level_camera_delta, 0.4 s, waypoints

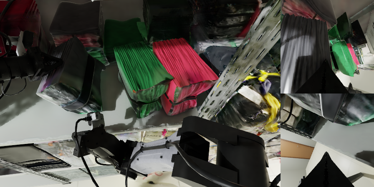R -220 521 190, -85 33 40, 50 76 42, 0. L -265 366 385, 58 46 67, 69 -71 -11, 0. Camera 574, 0 82 58, 100 -1 0

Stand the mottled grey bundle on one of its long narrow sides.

R518485506502503503500 L548518496489500496500
